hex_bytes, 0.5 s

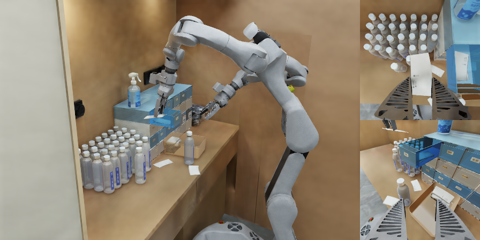R 148 729 2078, -71 65 -27, -35 0 94, 77. L -113 627 1829, -25 96 11, 41 0 91, 51. Camera 991, 0 34 94, 100 0 0

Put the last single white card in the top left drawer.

8008008008008008005D4906B0679975C7AC99E9A2
